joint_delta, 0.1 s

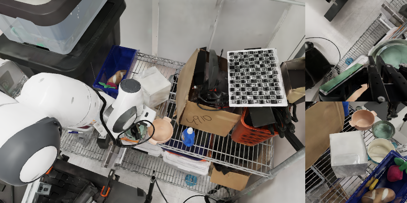R joints -14 32 0 -121 0 150 32, 542 -130 85, -6 2 -100, 70 71 -3, 10. Camera 158 -366 1038, 51 20 -84, 37 -93 1

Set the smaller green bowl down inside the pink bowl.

R498505500516499523493501
